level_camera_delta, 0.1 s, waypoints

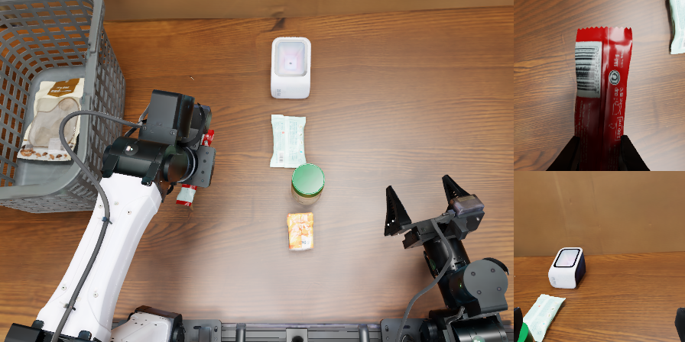R 235 712 218, -23 3 97, 96 16 22, 101. L -152 728 276, 7 93 35, 98 1 -20, 23. Camera 915, -5 94 33, 100 5 0

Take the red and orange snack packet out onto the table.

R500500500500500500500 L515503495510494501495
